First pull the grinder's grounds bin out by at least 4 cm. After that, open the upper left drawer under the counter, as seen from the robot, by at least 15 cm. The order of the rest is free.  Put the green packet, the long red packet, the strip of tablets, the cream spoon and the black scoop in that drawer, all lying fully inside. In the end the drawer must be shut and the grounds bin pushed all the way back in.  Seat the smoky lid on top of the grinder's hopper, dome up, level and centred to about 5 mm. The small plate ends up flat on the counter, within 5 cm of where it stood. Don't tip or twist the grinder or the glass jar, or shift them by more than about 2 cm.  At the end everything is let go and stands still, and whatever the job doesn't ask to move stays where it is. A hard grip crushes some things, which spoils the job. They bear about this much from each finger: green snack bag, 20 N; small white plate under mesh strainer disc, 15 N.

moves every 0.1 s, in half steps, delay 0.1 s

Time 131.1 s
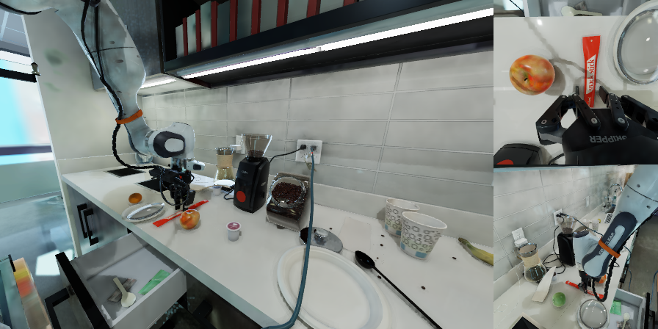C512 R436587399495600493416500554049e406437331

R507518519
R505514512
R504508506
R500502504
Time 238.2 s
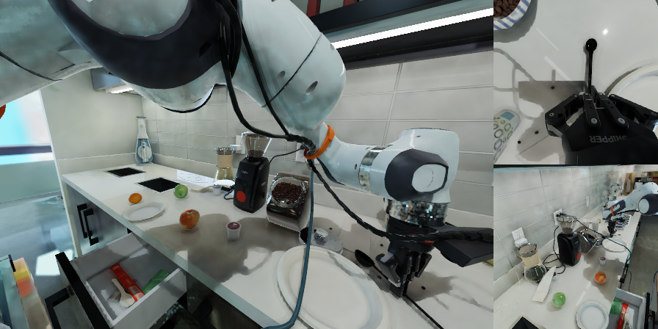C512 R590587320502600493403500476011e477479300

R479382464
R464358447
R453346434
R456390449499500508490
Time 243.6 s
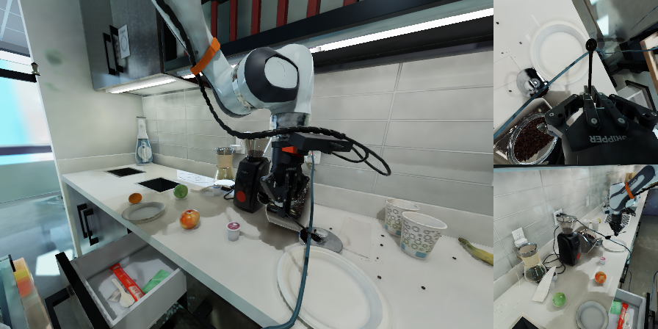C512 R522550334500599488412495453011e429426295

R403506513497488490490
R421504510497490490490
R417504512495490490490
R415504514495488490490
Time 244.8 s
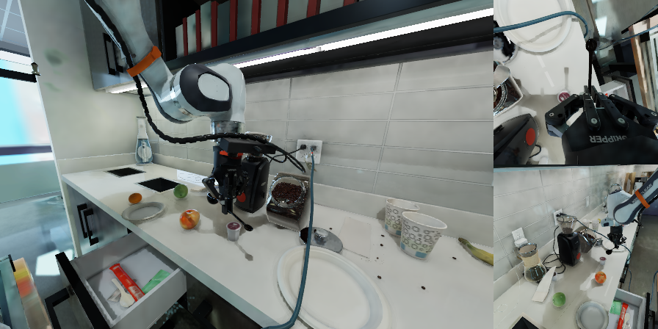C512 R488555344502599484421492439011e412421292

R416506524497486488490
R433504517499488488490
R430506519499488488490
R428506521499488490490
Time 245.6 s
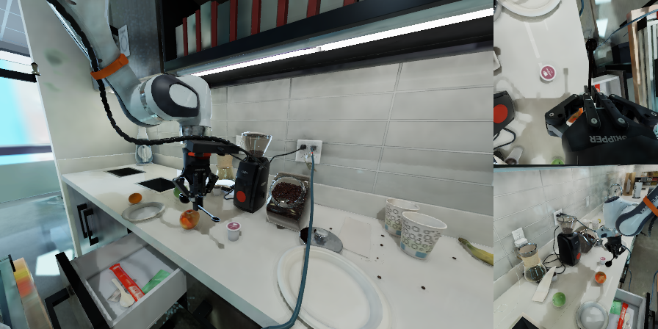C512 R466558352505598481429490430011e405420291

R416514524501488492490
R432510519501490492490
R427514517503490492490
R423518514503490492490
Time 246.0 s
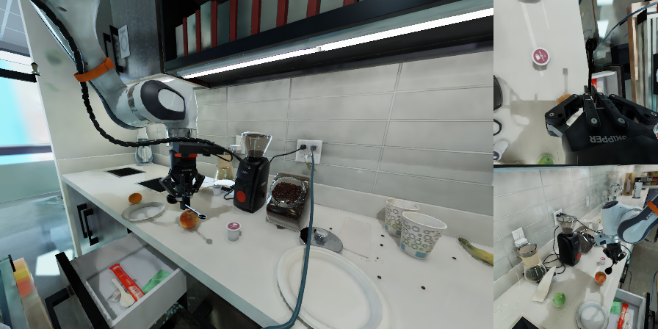C512 R455560356507598480434489425011e403420291

R413522514503490492490
R429518509503492492490
R426522503502492494490
R424526498504492494490
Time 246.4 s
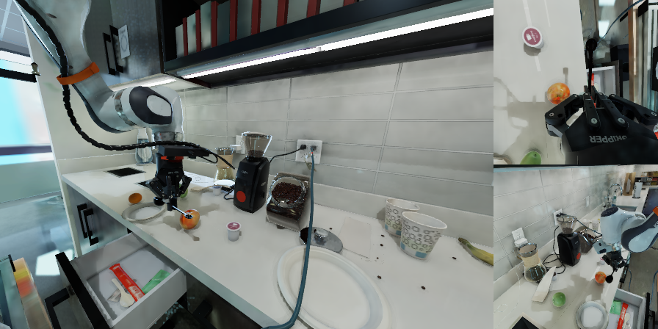C512 R444563358509597479439488422011e401420292

R414532498504492494490
R430526497504494494490
R430530491504494494490
R429536487504494494490
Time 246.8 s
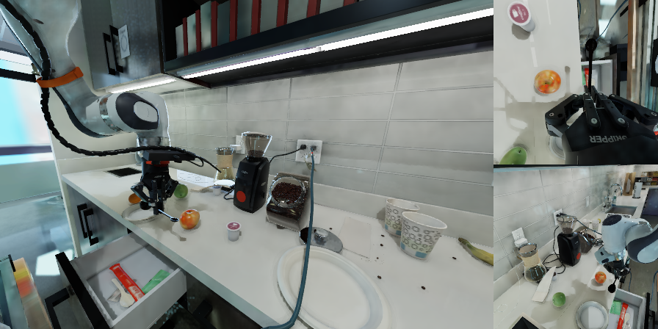C512 R433567359510597479442488419011e399420292

R419544482502494494490
R433538483502496496490
R433546483504494496490
R433552483504494496490
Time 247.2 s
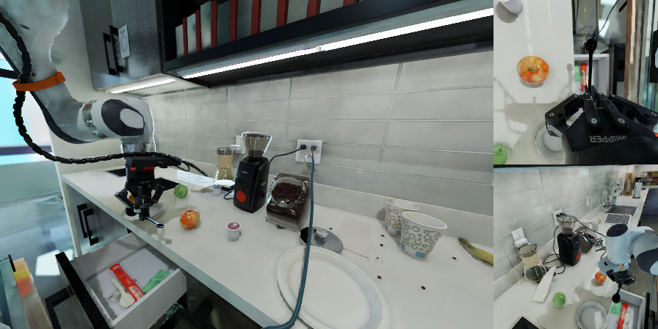C512 R424572356511597478445488417011e398421294

R425562478504494496490
R441552482504494496490
R453564483506496494490
R463576481511496493490
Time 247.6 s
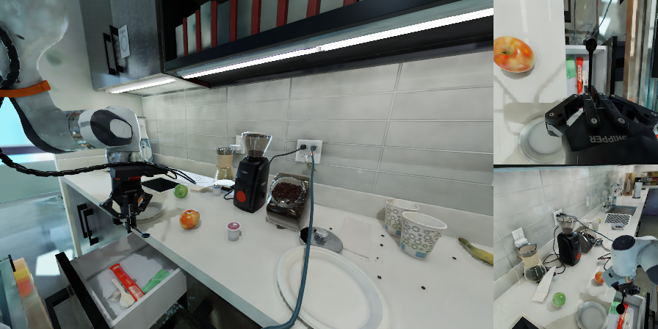C512 R415578354513597479447489416011e401422299

R463592479513498493490
R463578479510500499490
R463586479510502505490
R469590484510502505490
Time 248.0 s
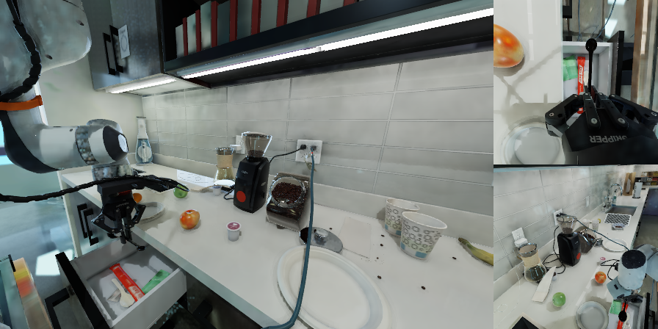C512 R413589351519597483448495415011e409425308

R473600486512502503490
R469580492508502505490
R466586496506502506490
R468590502506500504490
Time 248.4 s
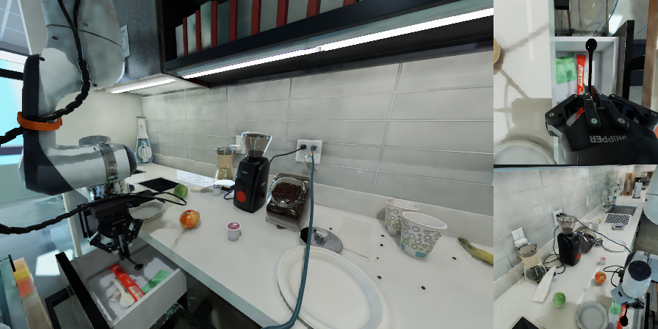C512 R413600348521597486447499415011e418432321

R470586504506500504490
R470588500504500506490
R472584500501500508490
R474574500501500508490
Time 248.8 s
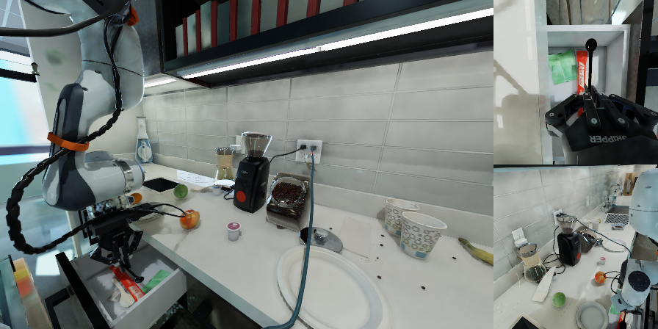C512 R412611349521597488447501415011e423441332

R476564498502500506490
R478550498502498506490
R478540498
R480532499
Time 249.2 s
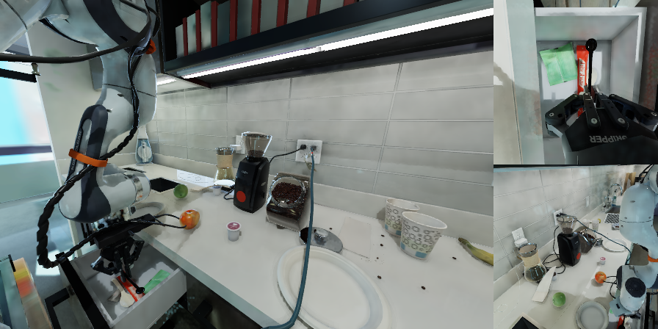C512 R411619349520597487447499415011e426449338

R480526497
R482524495
R482524495
R482524495
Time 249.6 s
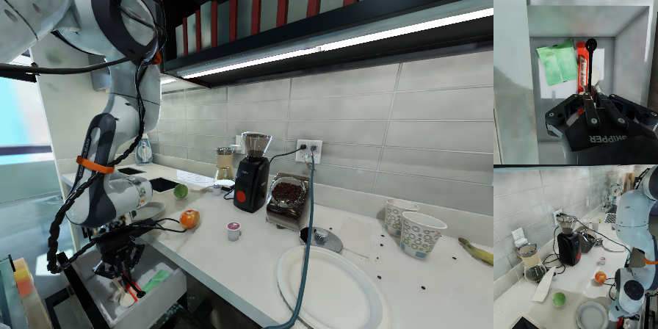C512 R411622349520597487447499415011e428452341

R480518495
R480512495
R480508495
R482504495
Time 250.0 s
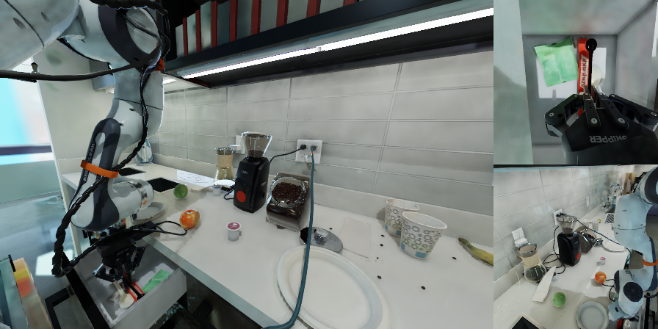C512 R411625350519597487447499415011e428455343

R482502495
R484500495
R486500495
R490498495
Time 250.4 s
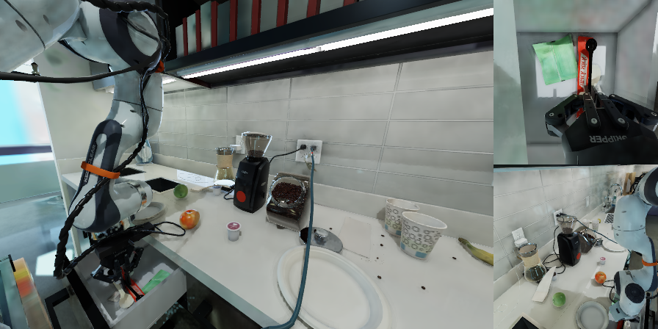C512 R410625349520597488448500415011e428455343

R494498496
R496498498
R496496498
R498498498
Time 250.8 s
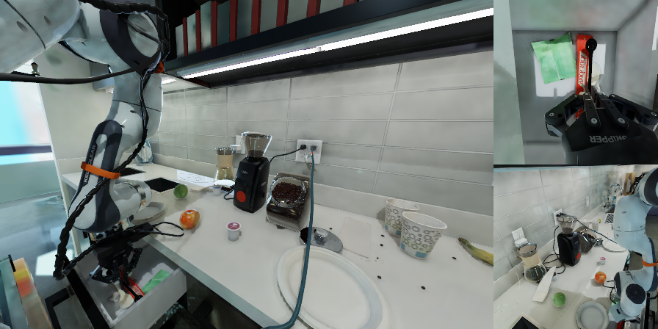C512 R409625349519598488448500415011e427455343

R500498498
R502498496
R502498496
R502498498
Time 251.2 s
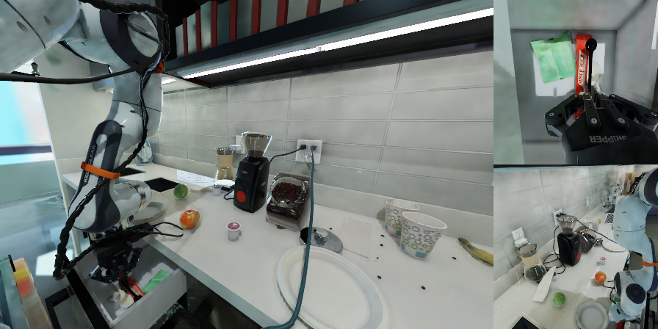C512 R409625349518598488448500415011e427455343

hold
hold
hold
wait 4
R500496500500500500514
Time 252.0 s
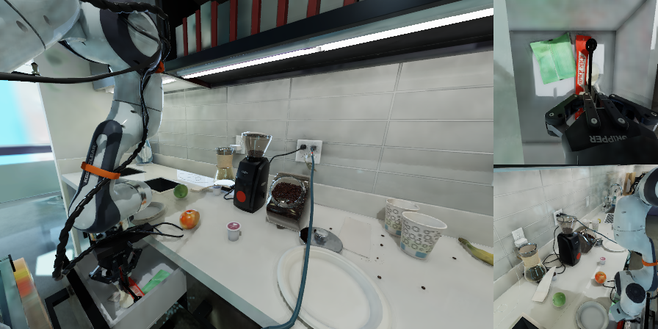C512 R409625349518598488447500415011e428455343

R500494500502500500514
R500492500502500500514
R500490502502500498506
R502460502
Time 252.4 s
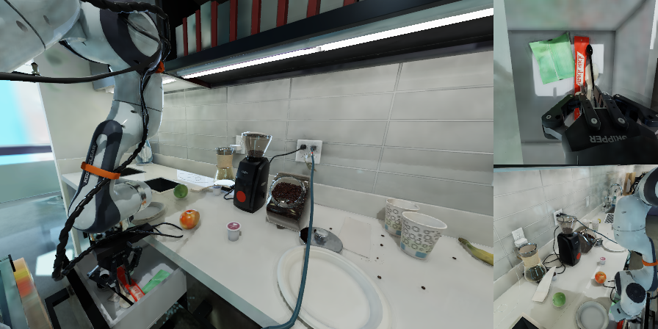C512 R409625348518598488447499415025e427454342

R500432502
R500404502
R502386500
R504378498
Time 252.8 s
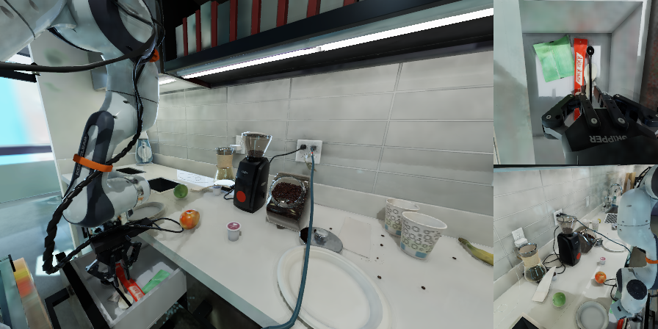C512 R408617349517598488447499415025e425447337

R504374494
R494370496
R482366499
R488398497
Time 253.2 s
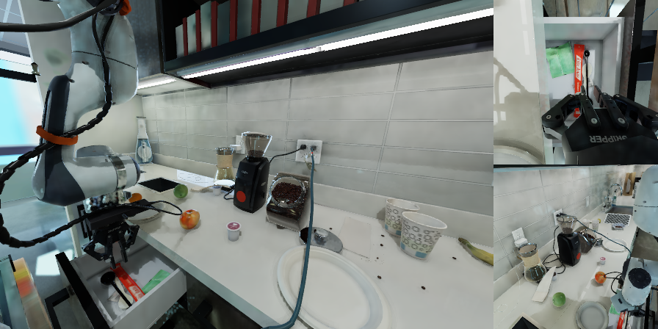C512 R406601350516598488446498416025e418434323

R498432494502496494500
R511464487500498494500
R509486487
R505496490
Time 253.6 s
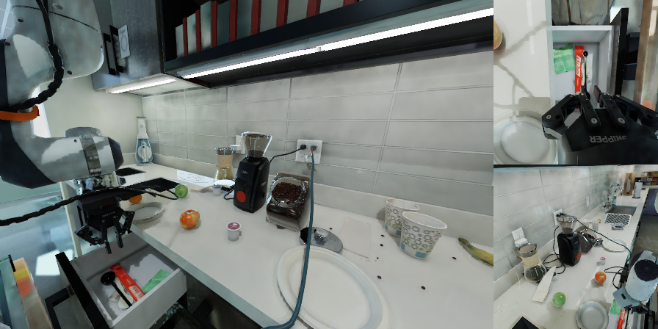C512 R406592350518598490448501415025e411426312

R500498496
hold
hold
hold
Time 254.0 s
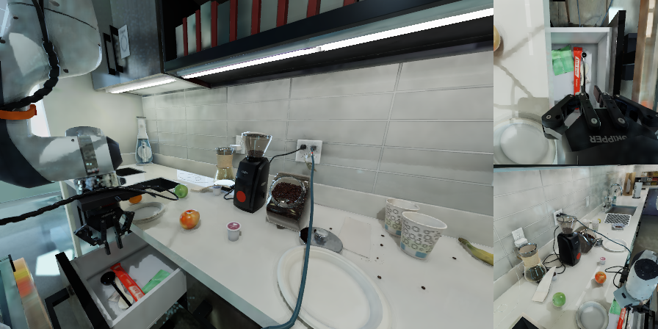C512 R405592350517598489447500415025e410426312

R504498500
R504498500
hold
hold
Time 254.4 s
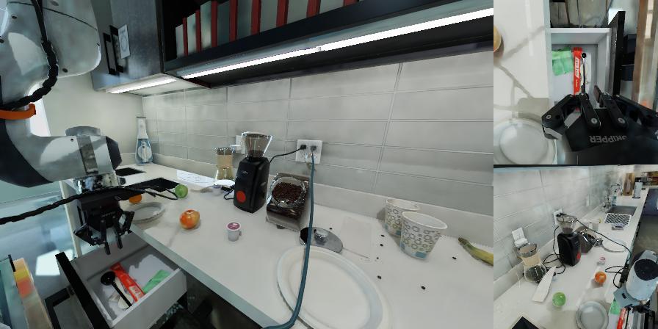C512 R406592349518598489447500415025e410426311

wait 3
Re500500502
R492502497500508500500e496500502
R484502497502518498500e494500504
R474502494504528496500e488500503
R465502489504540496500e482500505
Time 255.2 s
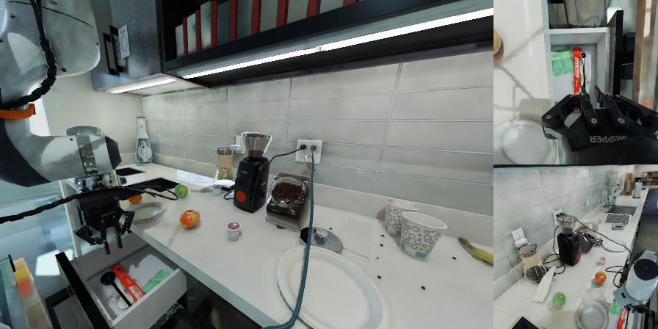C512 R405592349518598488442501418025e409426311

R457504485504550494500e478500504
R451504482507558492500e473500506
R449504480507566490500e470500504
R449504478509572491500e468500504
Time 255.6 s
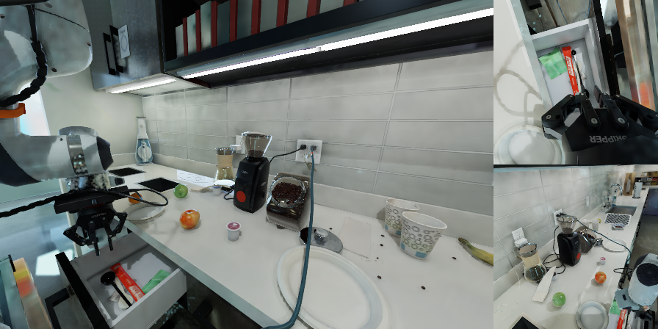C512 R399593348517598486426503433025e407426312

R450504476509578489500e466500501
R448502474509580487500e466498499
R448502472509582487500e466498497
R450502470509582485500e464498495
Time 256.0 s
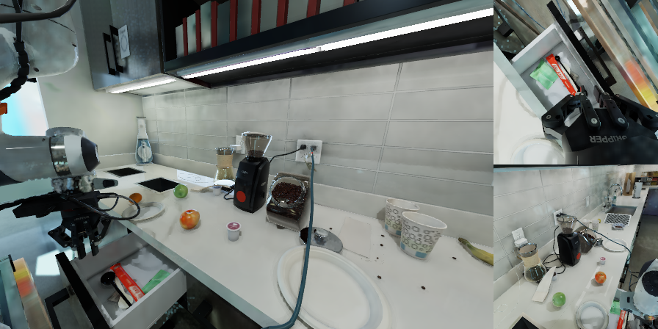C512 R389593344515597483405510470025e402426312

R454502469509582485500e464498493
R458502467509580485500e467498492
R462502467507576484500e469498492
R466502469507572484500e473498492
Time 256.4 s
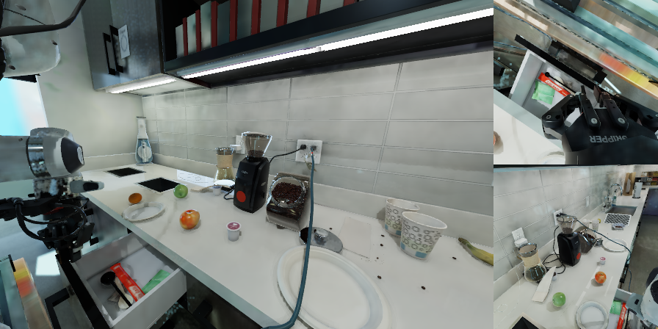C512 R382593339515597481402517509025e397426312

R470502472507566484500e475498492
R476502474507558486500e479498492
R482500479505550488500e480498493
R487500483505540490500e486498493
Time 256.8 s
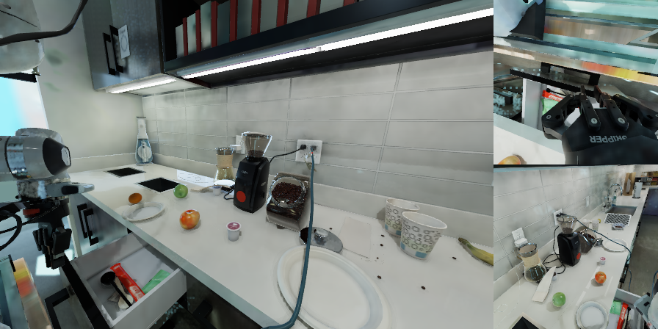C512 R377594335514597479410522538025e394426311

R495500488503528492500e490500495
R501500492502518494500e494500498
R504502494500510496500
R504502496500508496500
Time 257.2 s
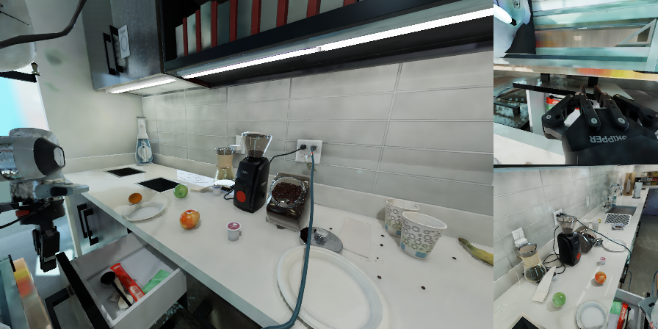C512 R375594334514597479414523546025e393425310

R504502496500506496500
R504502496500506496500
R504500496
hold
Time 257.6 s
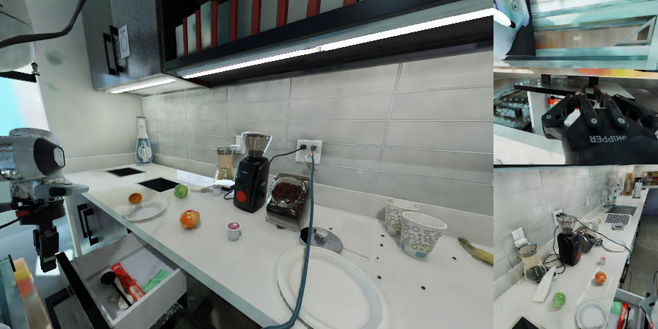C512 R376594334515597478416524549025e393425310

hold
hold
hold
hold
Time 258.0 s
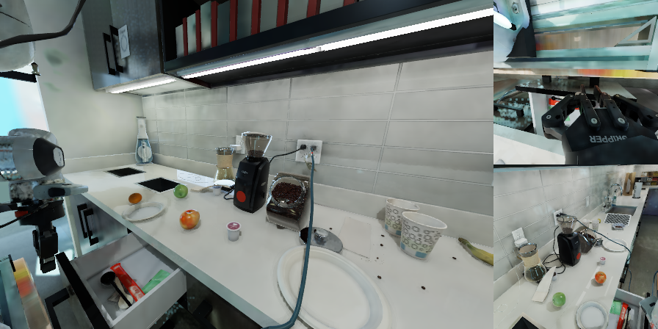C512 R376594334515596478416524549025e392425310

R500516502500498500475
R500530502500498500475
R498544502500498500478
R492558501500500504487
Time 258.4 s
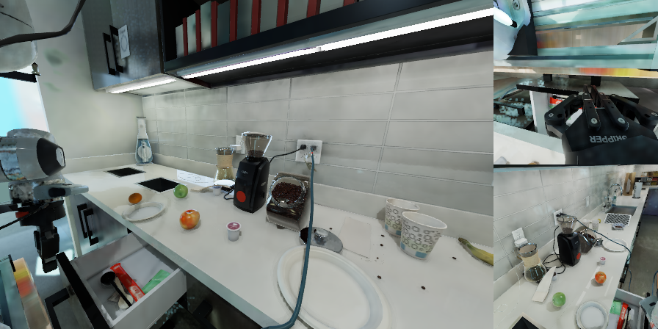C512 R378595334517596479416526549005e392426313

R486568501
R484572503498502506500
R487560509
R491546515
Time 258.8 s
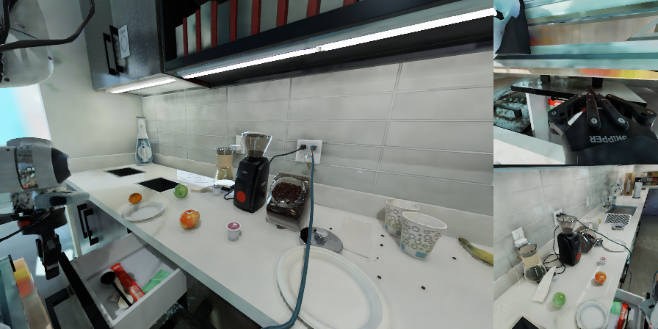C512 R378601333517596480416525549000e391430319

R494534522
R496524526502500504500
R498520526
R500520526
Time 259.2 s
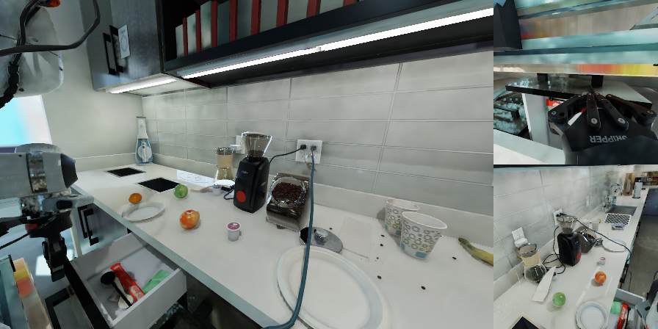C512 R379603335517596479417525549000e390432324

R514522549506500498500
R529526574510500497500
R527526572508500497500e501528540
R532528585510500495500e501532546
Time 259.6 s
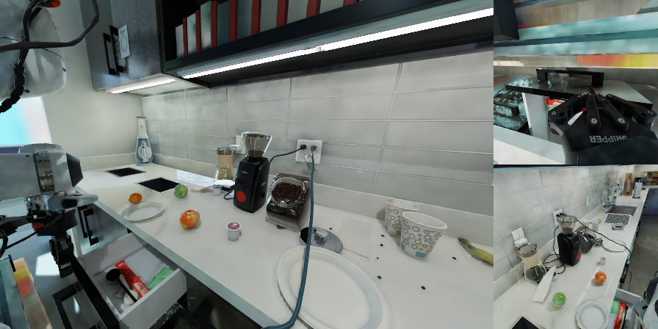C512 R382603341520597483417526550000e389433325

R537532591510500495500
R532530577508500495500
R532534583513500489500
R532538587517500481500
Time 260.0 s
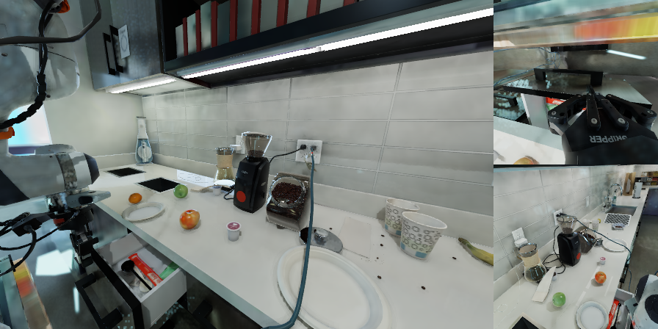C512 R386605349522597487418525551000e389435327

R526542584526500474500
R524546582532500468500
R522546578537500465500
R522548576541502465500
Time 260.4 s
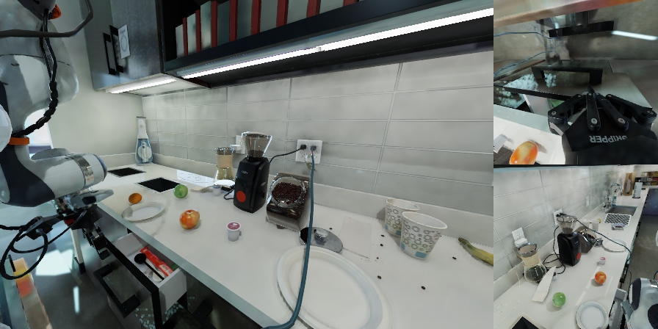C512 R390607359536593502423528557000e378439328

R527548574541502463500
R532546577541500463500
R536544577541500461500
R538544577541500463500
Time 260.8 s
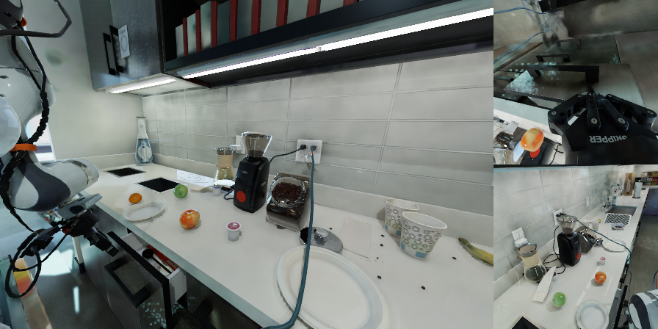C512 R392610367551584519429528565000e361447327

R533538563530498472500
R530534554517498481500
R531528546509498487500
R529522536503498490500e471546514
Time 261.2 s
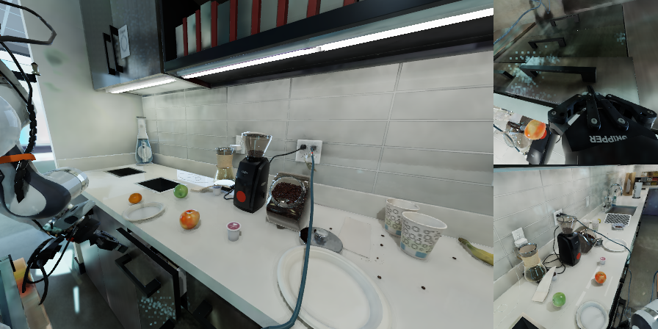C512 R395613373560574530433527569000e351454326

R530518534501498492500e475542512
R528518530501498492500
R524520526500500494500
R522522524
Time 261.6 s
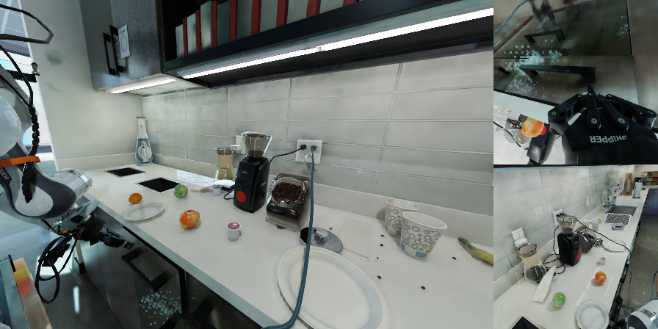C512 R397612377562572532433527569000e350456326

R522522522
R522522522
R522522522
R519524515e483534511
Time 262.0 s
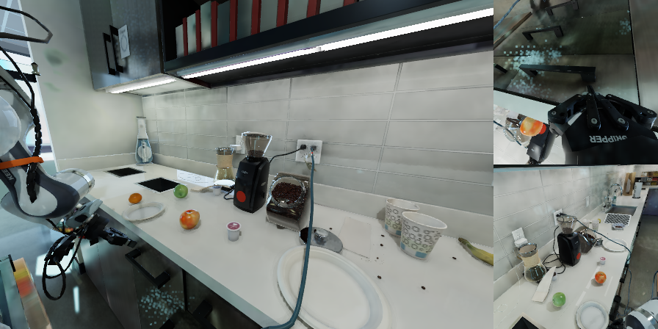C512 R398612379563571533434527570000e349458326

R517524511494500498500e483534511
R516524507494500498500
R514524505494498498500
R512524505492498497500
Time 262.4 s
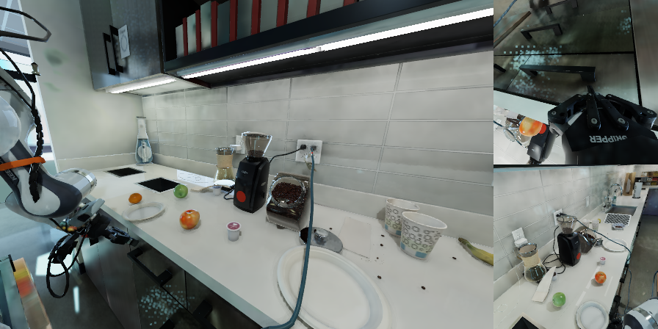C512 R399612380563570533434526570000e348459326

R512524505492498499500
R512522505494498500500
R512516505
R510508505
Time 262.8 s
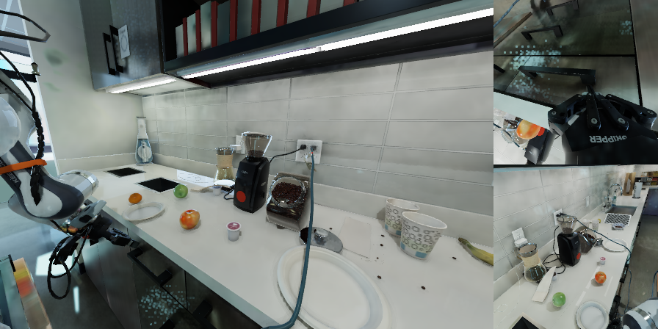C512 R399615380562572531433528569000e347461327

R508502507
R507500509
R505498508
R505496508
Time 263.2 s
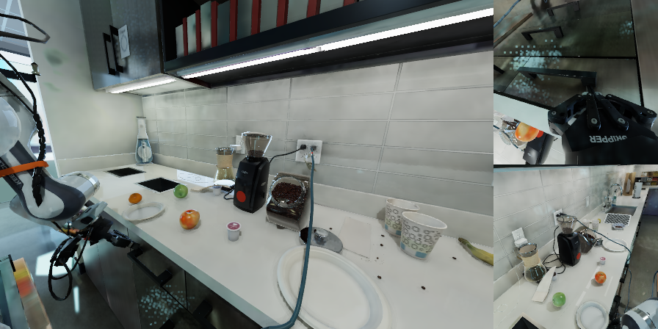C512 R400615380562572531433528569000e347462327

R505496508
R505496508
R505496508
R505496508
R505496508
R505496508
R495484486498502500500
R483472465494502502500
R474452442492500503540
R466430419487500507540
R473392406483500511540
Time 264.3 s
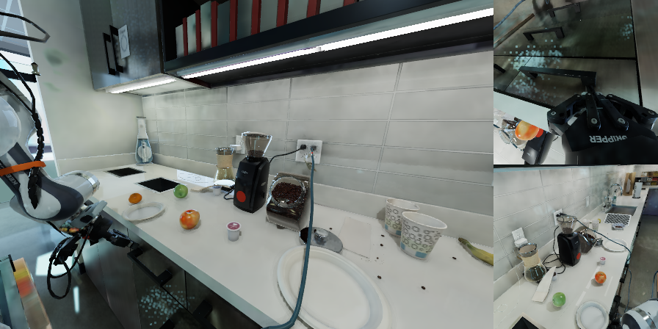C512 R398614378562573529433530568011e349457325

R481360402477502514540
R488380417481502515540
R492370415479502518540
R495364409474502520540
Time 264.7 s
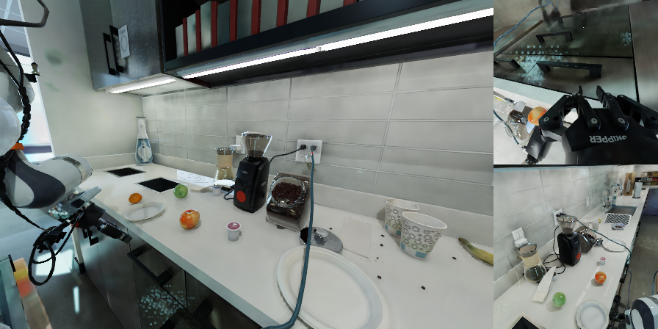C512 R397599373559577524432533565045e361442319

R494394419479502516540
R489426429485502515534
R486458439491500511526
R490480449494500506517
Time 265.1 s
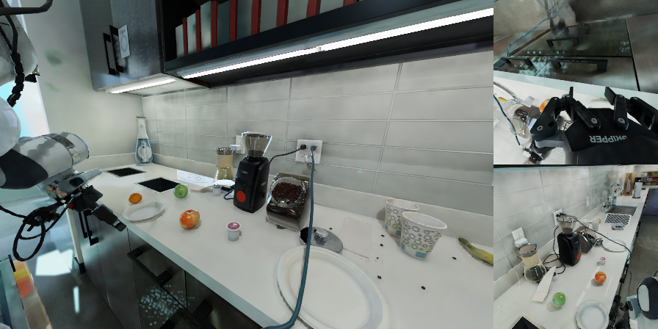C512 R398587368555582517431533564079e377429311

R491490457496500504509
R493492463
R490492469
R489492481
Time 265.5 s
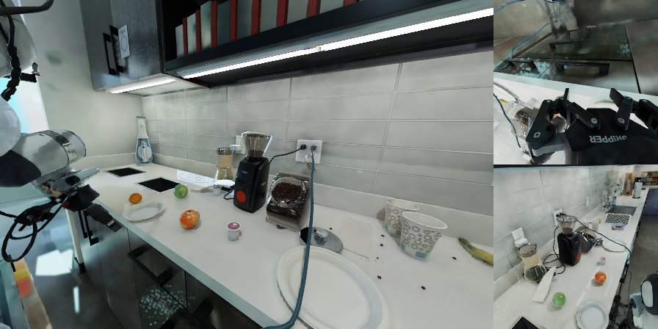C512 R398586364555582516430534563088e380427309

R491492491
R496496498
hold
hold
